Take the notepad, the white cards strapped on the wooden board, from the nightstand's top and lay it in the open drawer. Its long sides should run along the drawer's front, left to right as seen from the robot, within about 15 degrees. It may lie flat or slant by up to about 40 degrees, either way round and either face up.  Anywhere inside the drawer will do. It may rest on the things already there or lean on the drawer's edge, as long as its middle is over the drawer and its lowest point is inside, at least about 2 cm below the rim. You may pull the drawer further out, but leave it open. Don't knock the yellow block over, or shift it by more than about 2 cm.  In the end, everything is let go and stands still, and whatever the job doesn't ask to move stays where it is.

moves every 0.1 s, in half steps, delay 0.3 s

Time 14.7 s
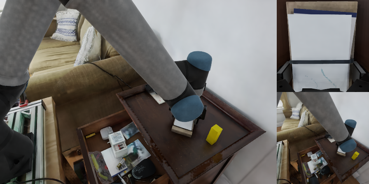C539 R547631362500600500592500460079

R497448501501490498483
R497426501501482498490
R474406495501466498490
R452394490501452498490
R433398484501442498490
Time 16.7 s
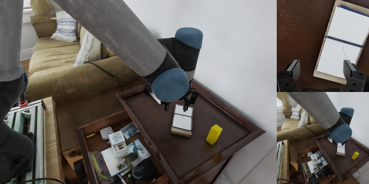C539 R535612359499600500600501499062

R525530508501520498500
R523526508501518498500
R521524507500516500500
R518522508500514500500
R518520508500512500500
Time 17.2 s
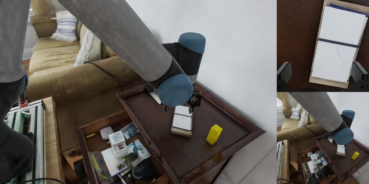C539 R538615360500600500600500490085

R517520507500512500500
R515518506501510498500
R515516506501510498500
R513514506501510498500
R512514507500508500500
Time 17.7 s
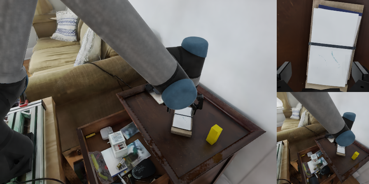C539 R541619360499600500598501482085

R510512507500508500500
R510512507500506500500
R508510506
R507510505500506500500
R507508505
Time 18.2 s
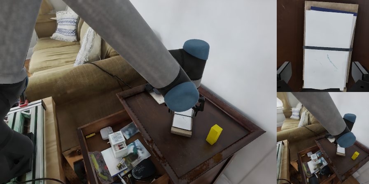C539 R542621361500600500597500477085

R507508505
R507508505501504498500
R507508505
R507508505501504498500
R507508505
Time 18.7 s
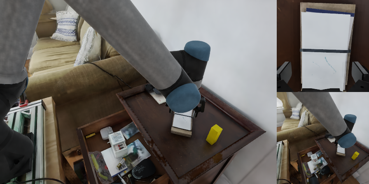C539 R543622361500600500597500475085

R507508505500506500500
R507508505
R507508505
R505506504
R503504503
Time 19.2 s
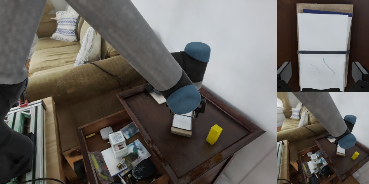C539 R544623361500600500596500473085

R501504503
R501502503
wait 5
R500506500
R500510500
R500512500
R502514501
R502514501
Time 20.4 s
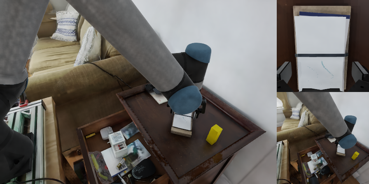C539 R545624362500600500596500471085

R503514499
R503514499
R503514499
R503512499
R503512499
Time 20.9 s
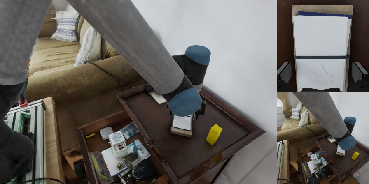C539 R545626362500600500596500471085

R501510498
R501510498
R501508498
R501508498
R501508498
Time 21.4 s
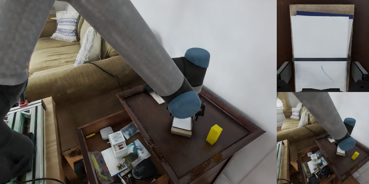C539 R545628362500600500596500471085

R501508498
R501508498
R501510498
R501508498
R501508498
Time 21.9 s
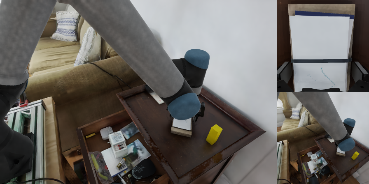C539 R545630362500600500596500471085

R501508498
R501506498
R501504498
hold
hold
